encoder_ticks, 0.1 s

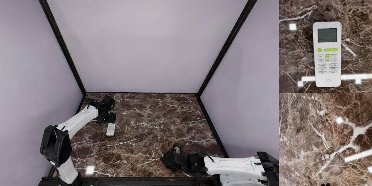R joints 80 77 40 -21 15 111, 123 -99 81, 38 45 -81, -52 -62 -59, 0. L joints -24 102 85 -60 -4 -23, 354 259 120, 21 -3 -98, 0 -100 3, 80. Camera -88 60 874, 69 -2 -72, -1 -100 3
2956,2920,2506,1813,2223,3310,0,1778,3214,3016,1363,2001,1788,80

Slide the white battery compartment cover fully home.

2956,2920,2506,1813,2223,3311,0,1776,3209,3008,1360,2002,1789,80
